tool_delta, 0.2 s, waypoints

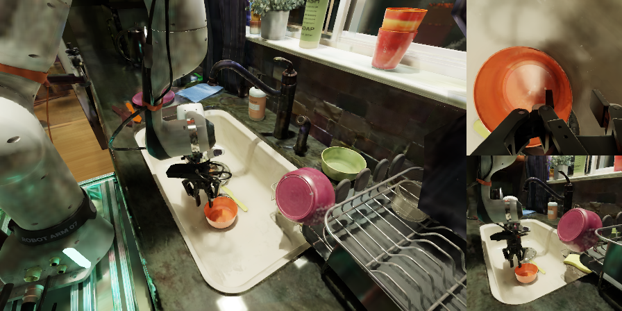R -100 617 501, 9 95 -31, -95 18 25, 44. Camera 452, 0 62 78, 100 0 0

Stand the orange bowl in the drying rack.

R493501521500500500501
